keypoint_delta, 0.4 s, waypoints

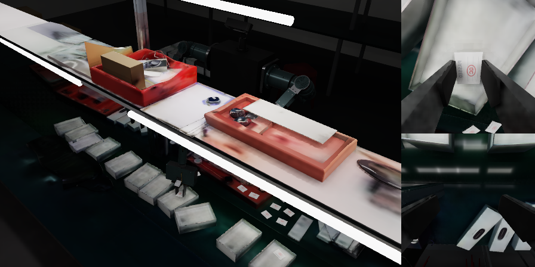R -376 1139 1768, -1 100 -4, -75 2 66, 80. L -100 1242 1292, -7 99 -15, -92 -1 38, 32. Camera 1302, 0 56 83, 100 0 0

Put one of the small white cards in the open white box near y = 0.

R500500500 L501510496490500501516498491
